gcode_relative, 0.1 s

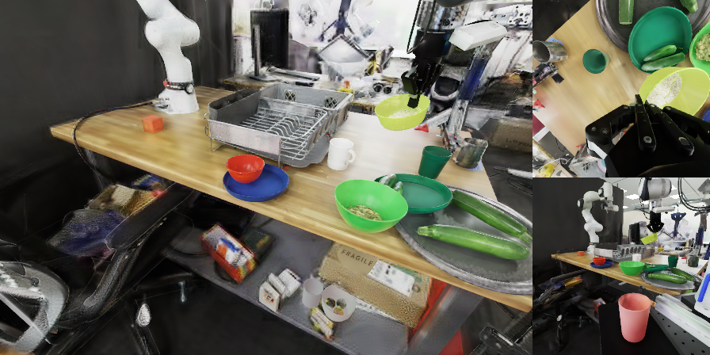R 601 -117 234, 6 -13 -99, -6 99 -13, 4. Camera 191 520 412, 75 -40 -53, -45 -89 3

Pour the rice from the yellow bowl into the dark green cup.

G91 G1 X-2.9 Y-21.4 Z-5.3 A-1.1 B0.2 C-0.9 S0.1
